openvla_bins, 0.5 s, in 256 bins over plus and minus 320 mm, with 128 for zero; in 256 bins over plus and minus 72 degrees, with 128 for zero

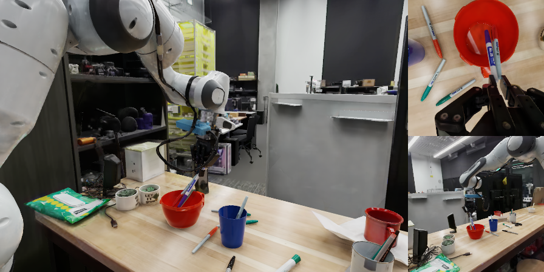R -14 126 860, -19 98 12, -65 -21 73, 15. Camera 437, 0 -98 -19

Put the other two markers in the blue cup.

143 97 101 143 143 105 1
